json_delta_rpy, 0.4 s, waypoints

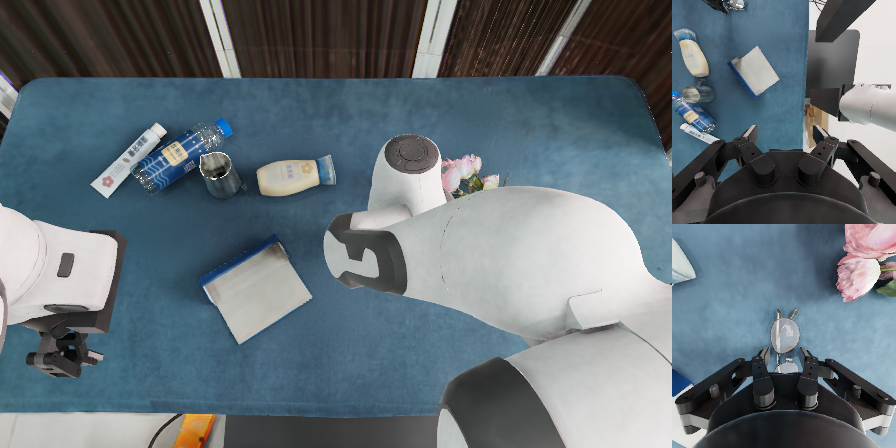R 531 -121 23, 1 0 -100, -22 -98 0, 47. L 324 251 304, -1 -2 -100, -100 0 1, 85. Camera 205 -29 864, 40 0 -92, 1 -100 0

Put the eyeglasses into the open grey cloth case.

{"right": {"position": {"x": -1.8, "y": -0.7, "z": -0.1}, "rotation": {"roll": -0.1, "pitch": 0.1, "yaw": 0.5}, "grip": 0.09}}
